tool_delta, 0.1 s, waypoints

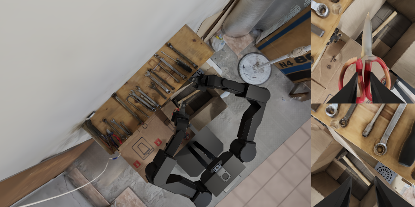R 261 1125 174, -43 90 7, 18 1 98, 36. L 159 1124 -24, 6 94 34, 98 1 -20, 20. Camera 1472, 0 100 4, 100 0 0

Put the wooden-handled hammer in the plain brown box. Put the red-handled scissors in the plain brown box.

R542556507491495520502 L522554539491499520480
